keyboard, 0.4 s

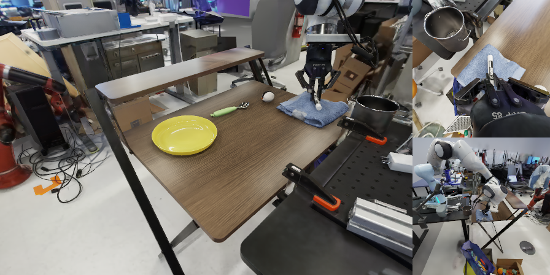R 350 329 669, -8 85 -52, -98 2 18, 15. Camera 376, -2 58 81, 100 3 0

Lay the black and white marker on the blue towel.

> x15
